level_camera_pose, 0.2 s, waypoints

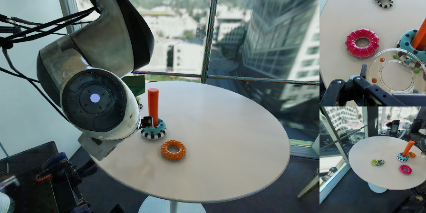R -95 302 421, -7 64 77, 99 -1 10, 84. Camera 417, 0 48 88, 100 -1 0
R476576355493564577599499510084

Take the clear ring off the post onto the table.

R476595355489564576599500514043
